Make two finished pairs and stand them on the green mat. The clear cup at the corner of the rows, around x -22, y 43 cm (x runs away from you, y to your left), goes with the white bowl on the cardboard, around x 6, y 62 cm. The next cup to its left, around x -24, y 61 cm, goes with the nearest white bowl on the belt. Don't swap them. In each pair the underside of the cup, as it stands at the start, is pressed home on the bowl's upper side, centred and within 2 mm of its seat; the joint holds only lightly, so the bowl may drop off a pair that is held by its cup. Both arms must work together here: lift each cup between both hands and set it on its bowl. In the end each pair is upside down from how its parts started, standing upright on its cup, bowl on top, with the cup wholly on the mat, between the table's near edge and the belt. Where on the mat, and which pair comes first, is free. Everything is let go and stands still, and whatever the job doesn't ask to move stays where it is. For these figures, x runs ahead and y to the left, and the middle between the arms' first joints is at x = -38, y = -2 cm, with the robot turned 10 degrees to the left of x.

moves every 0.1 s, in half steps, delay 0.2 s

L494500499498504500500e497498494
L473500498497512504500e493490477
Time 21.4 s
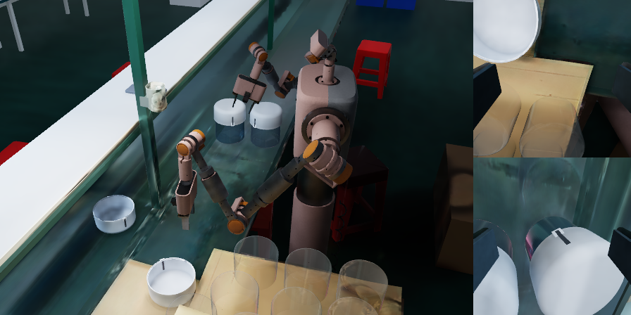C536 R505783755468595504406468514078e558776794 L459783551499600498512502599078e502777541

L449502495495522507500e485480452
L430506489493532507500e480468428
L423512482491538505500e480456410
L424522472490542501500e482444394
L430536461492540497500e486434385
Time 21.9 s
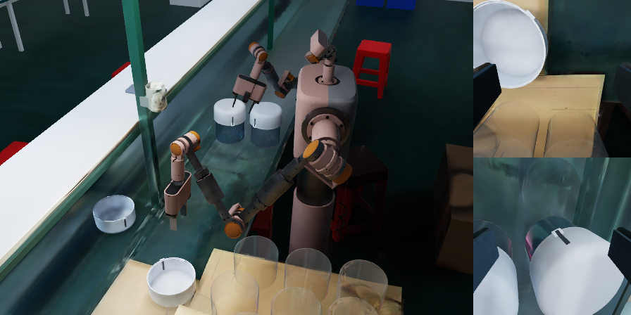C536 R505783755468595504406468514078e558776794 L448785551493600495533506594078e500773531

L440546444495534493500e494424380
L454554426499526490500e504418380
L467556406501518490500e513414385
L477554392503508490500e522414394
L484546385505500491500e528418407
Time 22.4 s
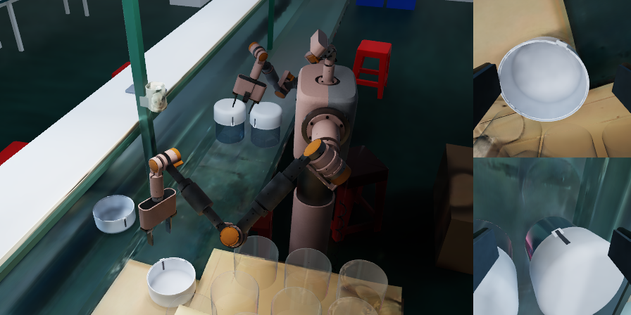C536 R505783755468595504406468514078e558776794 L433798537497600495565505576078e499754501

L490538384507494495500e532426421
L494526394506490499500e532438435
L497516416504490499500e526454454
L497508448502492500500e515472474
L497502478e507488489
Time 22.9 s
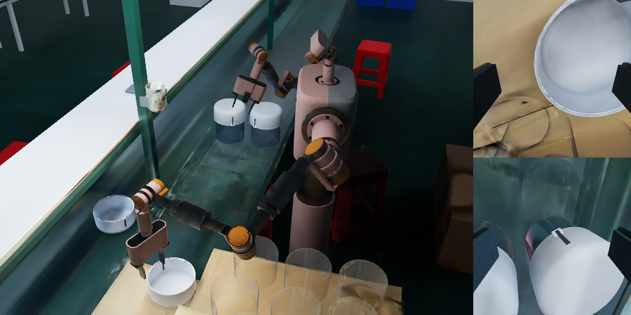C536 R505783755468595504406468514078e558776794 L431806513502600501563498577078e504738482

L497500494
L496498499
L496498499
L496498501
L496498501
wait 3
L500510500
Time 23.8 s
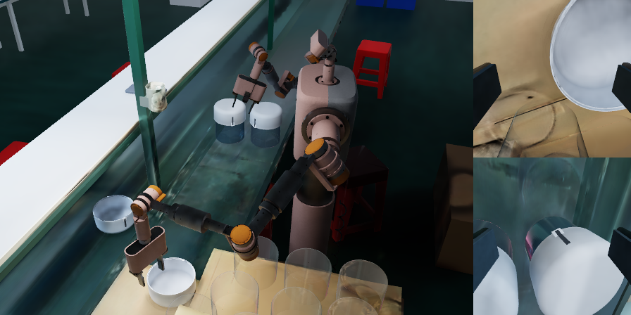C536 R505783755468595504406468514078e558776794 L431807509502600501561498579078e506735480

L500520500
L498526500500500500490
L498530500500500500490
L500532500
L500522500
L500522498500500500493
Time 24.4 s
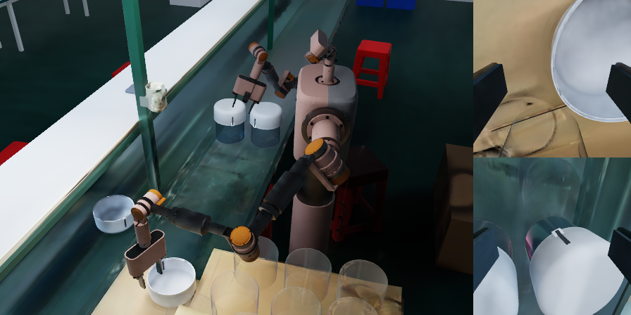C536 R505783755468595504406468514078e558776794 L430813509502600502561498579069e506737480

L500526498500500500493
L500530500
L500522500
L502524500500500500494
L500526500500500500494
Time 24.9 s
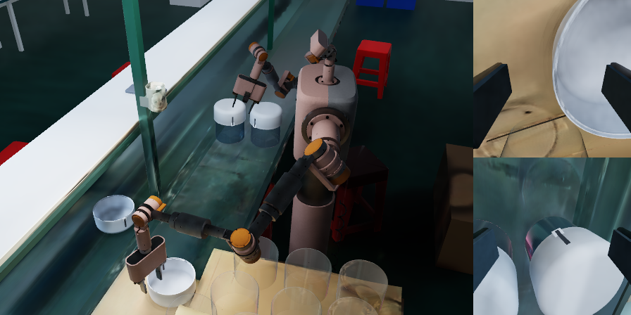C536 R505783755468595504406468514078e558776794 L430819509502600502561498579063e506739481

L500530500
L500522500
L502522500500500500494
L502526500500500500494
L502532500
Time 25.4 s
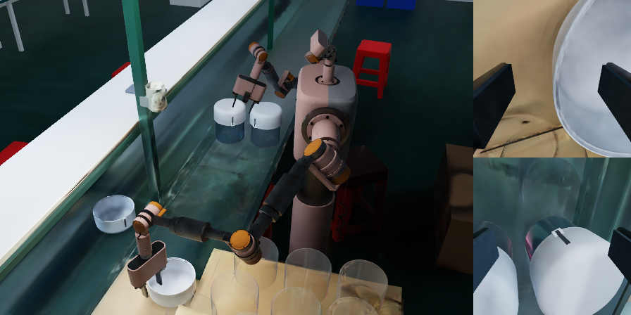C536 R505783755468595504406468514078e558776794 L430824509501600502561498579054e506742482

L500522500
L500518500
L500518500
L502514500500502500460
L502504500500502500460
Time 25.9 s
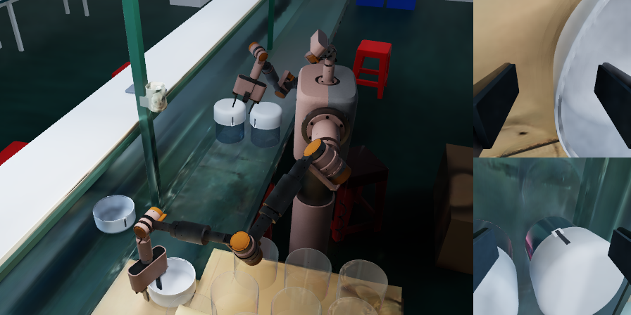C536 R505783755468595504406468514078e558776794 L430830509501600502561498579053e506744483

L500500500500500500466
L500500500500500500483
L500502500500498500492
L500502500500498500492
L500500500500498500492
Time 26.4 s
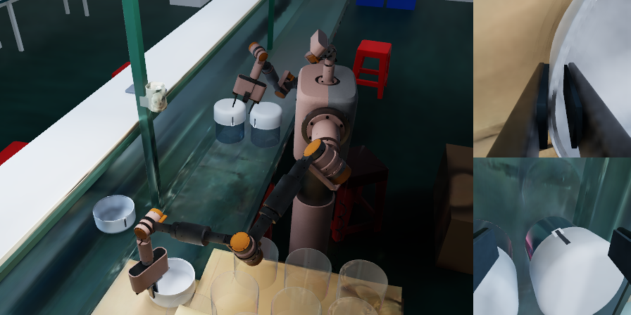C536 R505783755468595504406468514078e558776794 L430831509502600502563497578009e506744483

L500488498
L498476500
L500484500
L500480500
L502474500
L500468500
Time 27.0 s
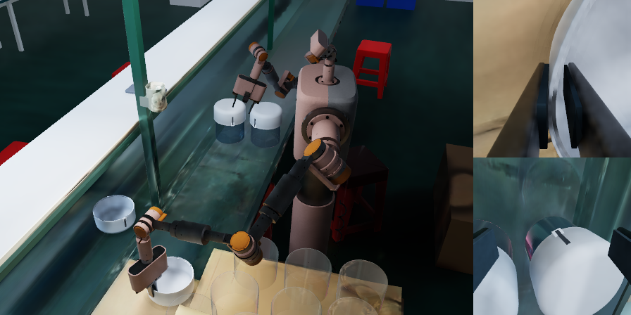C536 R505783755468595504406468514078e558776794 L430828508502600501561498579009e506743483

L500470500
L500470500
L500470500
L500470500
L500470500
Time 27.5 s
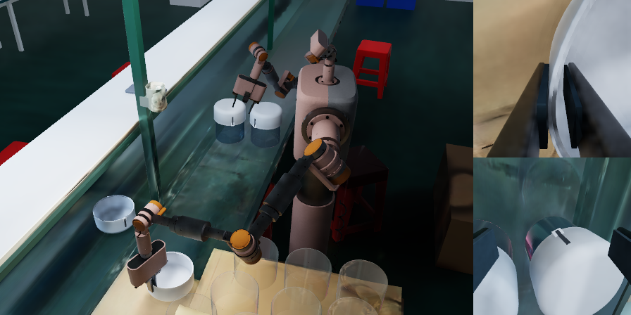C536 R505783755468595504406468514078e558776794 L430821508502600501561498579009e506740481

L502468502
L502470500
L500482500
L500494500
hold
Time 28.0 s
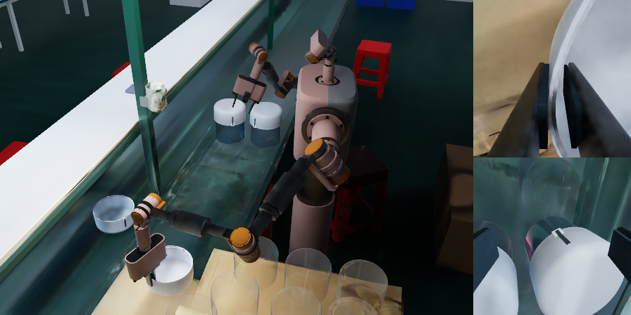C536 R505783755468595504406468514078e558776794 L430814508502600501561498579009e506738480

hold
hold
hold
L503506524500506498492e493506509
L509522584499518496492e477524535
L520538663499534494492e457546570
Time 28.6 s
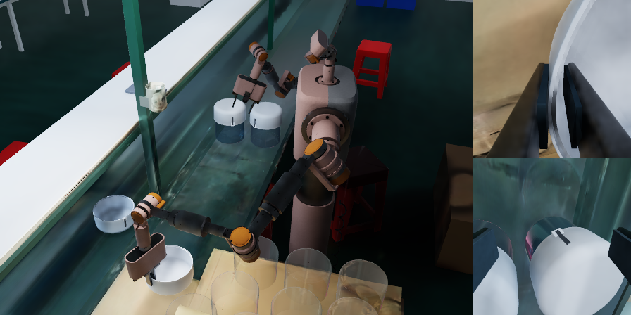C536 R505783755468595504406468514078e558776794 L430814509502600501562498579009e504740484

L535544729499546492492e443564604
L554536767501556494492e441570633
L572520781502560498492e449566646
L583500771503558504492e460556651
L585484739505552505492e472546639
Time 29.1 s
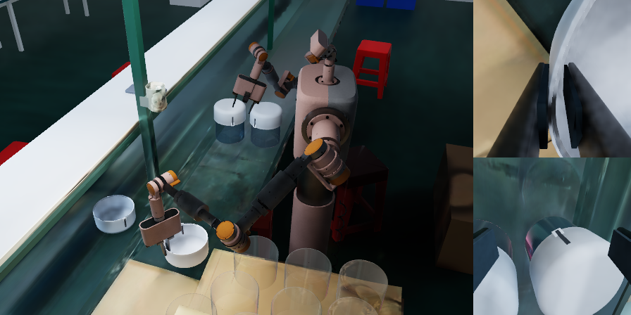C536 R505783755468595504406468514078e558776794 L440823564507600498587495548009e494751506

L575478684505540505492e485532613
L549484610505524505492e493518570
L522492545502510502492e498508529
L505498509
hold
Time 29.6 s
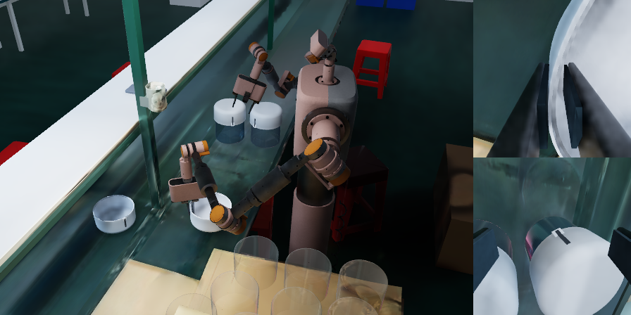C536 R505783755468595504406468514078e558776794 L455819603503600501598497521009e489759530

hold
hold
hold
L500512500
L500524500
L500530500e524544515
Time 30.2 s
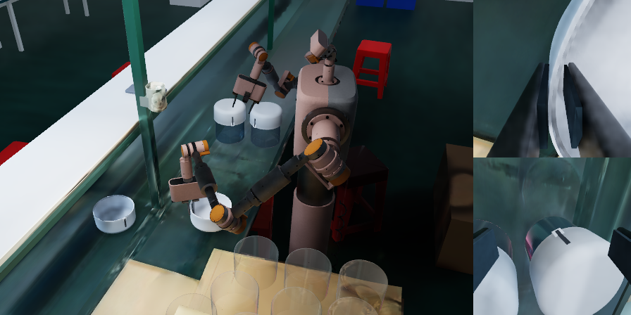C536 R505783755468595504406468514078e558776794 L455819603503600500598497521009e490760531

L502530500e529554520
L504532503
L502530500
L500528500e522534513
L502528500e526538517
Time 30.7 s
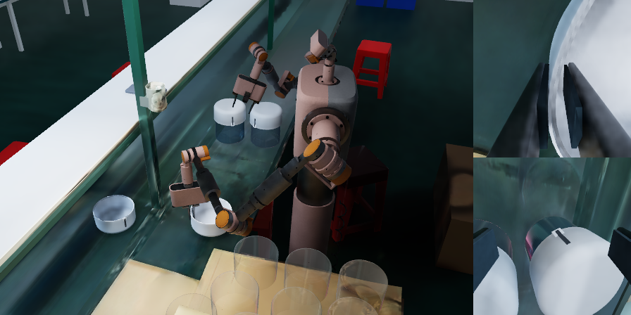C536 R505783755468595504406468514078e558776794 L455827603503600500598497521009e494767533

L504526501
L504522501
L500516500
L502514500e516522512
L502508500500500500532e514520512
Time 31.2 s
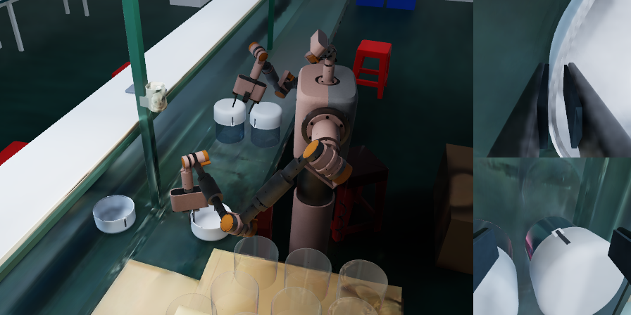C536 R505783755468595504406468514078e558776794 L455833603503600500598497521009e498773536

L502504502500500500532
L500502500500500500518
hold
hold
hold
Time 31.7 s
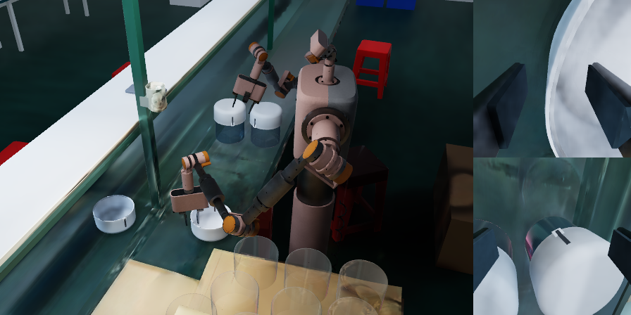C536 R505783755468595504406468514078e558776794 L455833603502600500598498521040e499775537

L500488500
L500476500
L500474500
L500472500
L500470500
L498470502e499500510
L498470502e500500512
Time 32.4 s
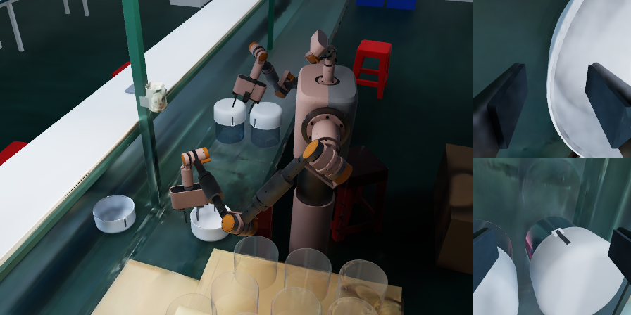C536 R505783755468595504406468514078e558776794 L455827602502600500598498521040e498773537

L500470502
L500484500
L498482500
L500476500
L500470502
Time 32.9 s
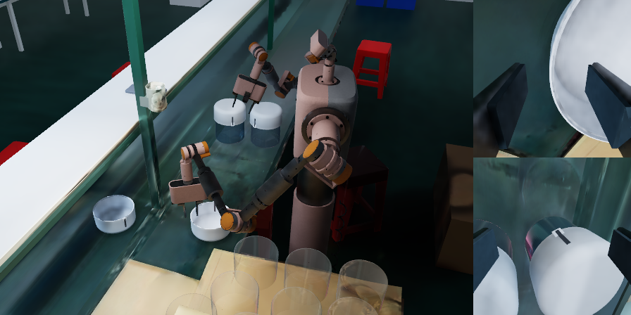C536 R505783755468595504406468514078e558776794 L455821602502600500598498521040e497772539

L500470502
L500470500
L500480500
L500480502500500500538
L500476502500500500538
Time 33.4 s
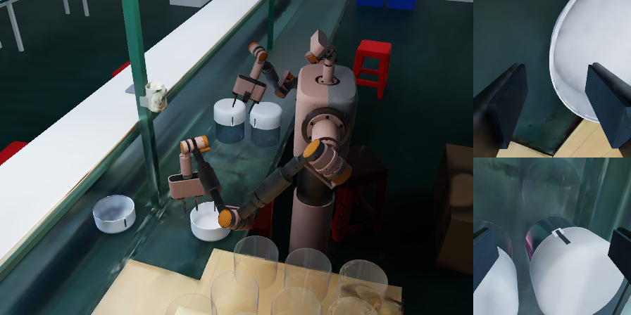C536 R505783755468595504406468514078e558776794 L455815602502600500598498521040e495770539

L498476502500500500519
L500488500
hold
hold
hold
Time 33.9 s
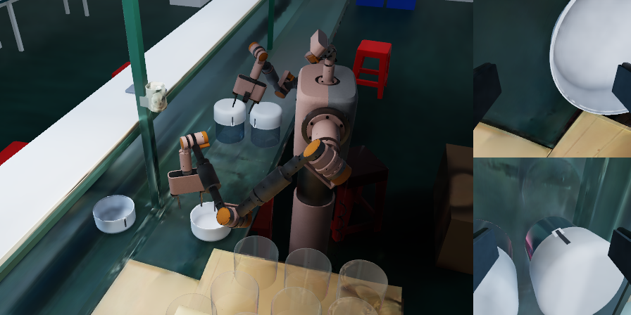C536 R505783755468595504406468514078e558776794 L455811603502600500598498521078e494768540

L496502499502498502500e501502494
L485506494507490505500e504504481
L470510486511480509500e507506465
L456514474514472512500e513508446
L443514463519466518500e519510429
L431508453523460521500e525508416
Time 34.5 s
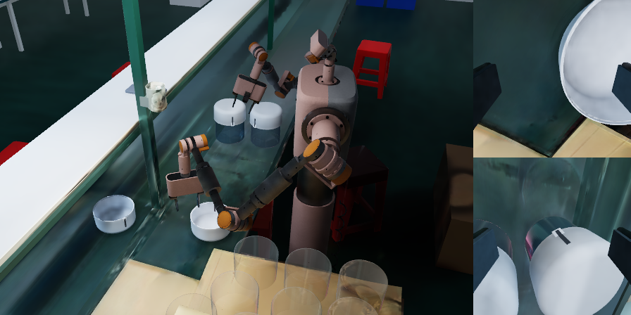C536 R505783755468595504406468514078e558776794 L449812601496600507594501533078e496769532

L424500442527456523500e532504405
L416486433530454526500e536500396
L415472423532454530500e542494391
L418456418533458532500e548486389
L426438415533462532500e550476392
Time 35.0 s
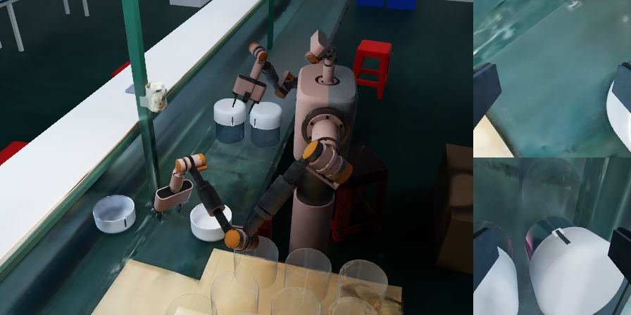C536 R505783755468595504406468514078e558776794 L429810588468591526572506569078e504769510

L434422418535466532500e553468396
L447410422535472532500e553462402
L463402432532478530500e552456408
L476396445530486528500e550450419
L488398457528492527500e547450429
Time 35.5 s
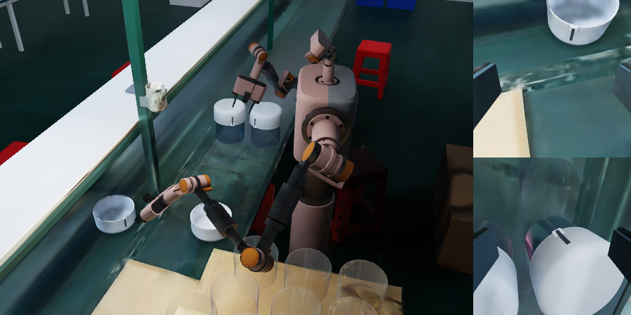C536 R505783755468595504406468514078e558776794 L414792571438570537549497587078e515763487

L500406470523496523500e540450440
L508418481519500518500e534454451
L511432490516502514500e525462464
L509448495512502511500e519470473
L508472497505502505500e512482484
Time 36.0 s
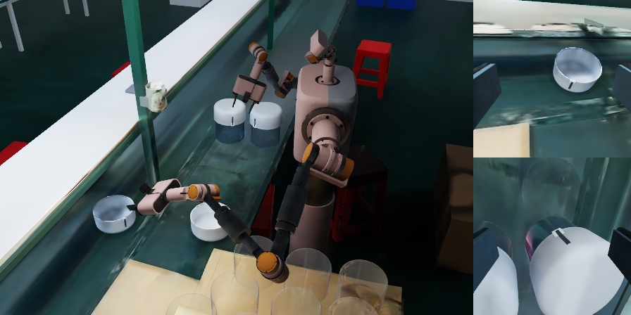C536 R505783755468595504406468514078e558776794 L412767563424546547546486588078e525752471

L504490497e505492493
hold
hold
hold
hold
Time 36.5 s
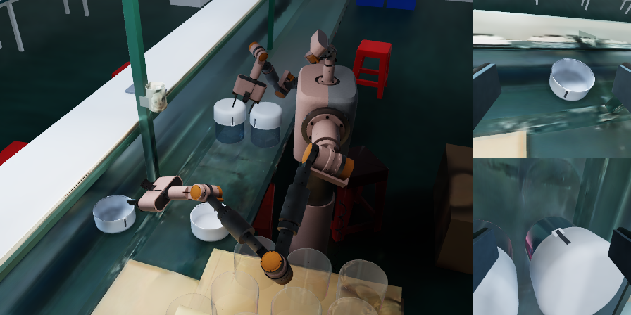C536 R505783755468595504406468514078e558776794 L413762563423541549547484587078e528748468

L500496498502498502500e502504500
L494488489503498506500e510506497
L489476477504496512500e517504494
L487462463504494518500e527504488
L490450455503496524500e536504483
L493438450504496528500e544502480
L503432449502498532500e550498479
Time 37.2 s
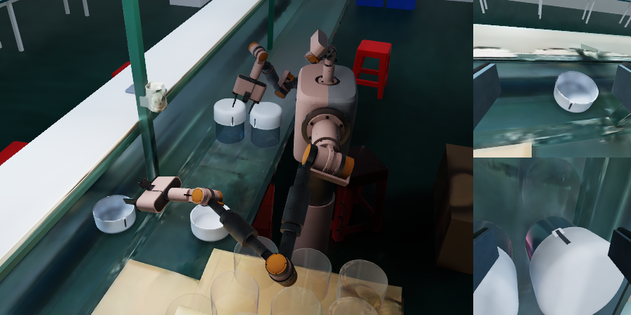C536 R505783755468595504406468514078e558776794 L411754556417529548546486588078e533749466

L516428453499504536500e555494476
L532428465493508537500e559490476
L550432481487514536500e557484476
L567444503480522535500e557478476
L584462525476530530500e555470476
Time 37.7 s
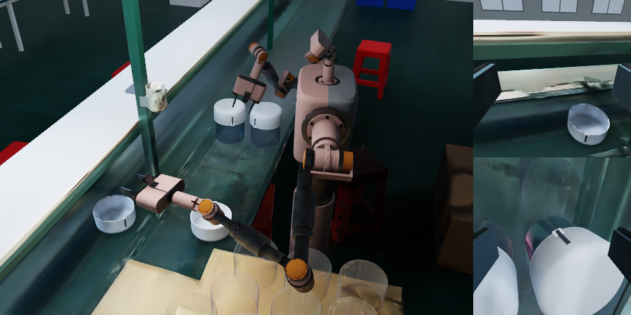C536 R505783755468595504406468514078e558776794 L417735547415503552553503585078e546747460

L601488543469536524500e552464479
L615518557460542519500e546462482
L626550566455546512500e538458485
L634584563448550505500e530456486
L640612552443550496500e521456489
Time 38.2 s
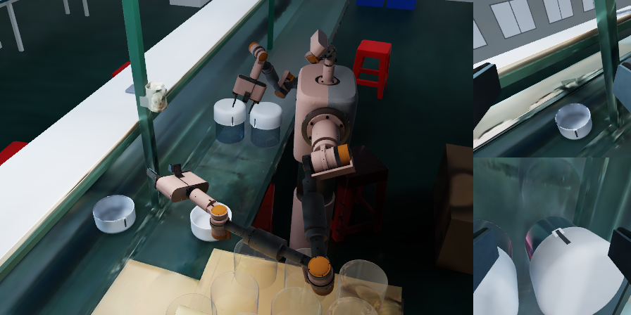C536 R505783755468595504406468514078e558776794 L444733559438506578574536557078e558739455

L639634530438548490500e515456490
L638646504436544486500e507458493
L630648476435540483500e503462496
L620644449435536483500e496468497
L605630427435530483500e492472499
